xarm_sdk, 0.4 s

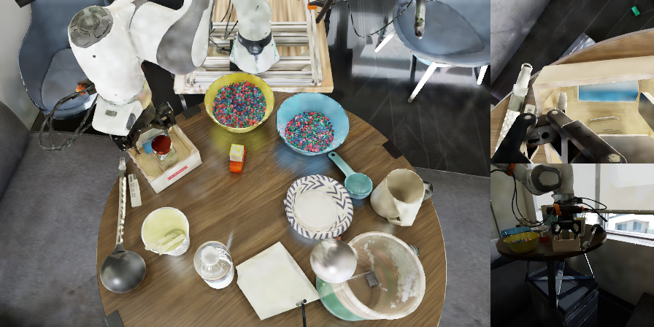R 503 -256 43, 0 0 -100, -53 85 0, 76. Camera 900 -31 719, -45 0 -89, 1 100 0
arm.set_servo_cartesian([502.9, -256.3, 42.8, -180.0, -0.3, -147.9])
arm.set_gripper_position(727)

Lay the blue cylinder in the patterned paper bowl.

arm.set_servo_cartesian([499.1, -252.9, 29.2, -180.1, 0.2, -148.3])
arm.set_gripper_position(731)
